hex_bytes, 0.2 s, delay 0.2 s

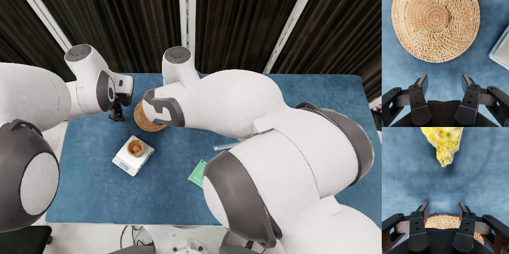R -54 824 412, -6 100 0, -3 0 -100, 46. L -255 806 401, 9 100 -1, -3 -1 -100, 54. Camera 851, 0 92 38, 100 0 0

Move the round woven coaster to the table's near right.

7FE7FF82280D8027F87607F780182B8008008005E6
